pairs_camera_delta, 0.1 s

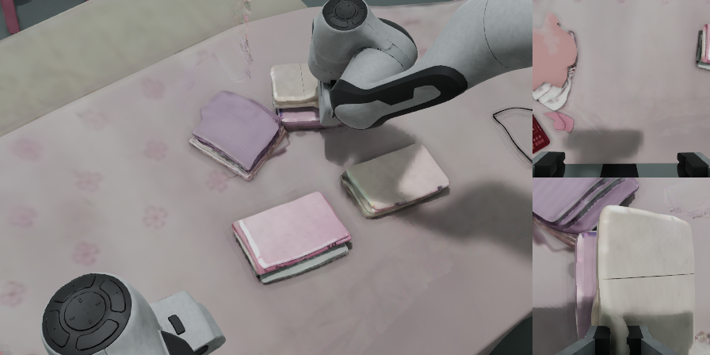R 119 -185 1186, -2 28 96, -3 -96 27, 9. L -139 246 683, -1 51 86, 83 -47 29, 78. Camera 1019, 0 -52 -85

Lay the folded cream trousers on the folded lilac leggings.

R: position x=+2 y=-55 z=-45 rotation rx=-1.8 ry=+0.2 rz=-1.2 grip=-9
